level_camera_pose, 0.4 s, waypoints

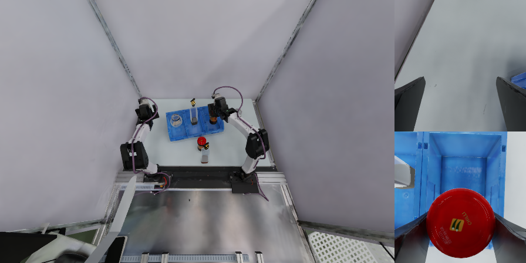R 130 781 641, -20 62 75, 97 0 26, 68. L -373 784 626, -31 46 83, 94 1 35, 87. Camera 977, 0 86 52, 100 0 0
R532695410480562575597500526068 L407696406469546583594501535087

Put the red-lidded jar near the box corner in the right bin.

R529694426478553582597501525027 L407696406469546583594501535088
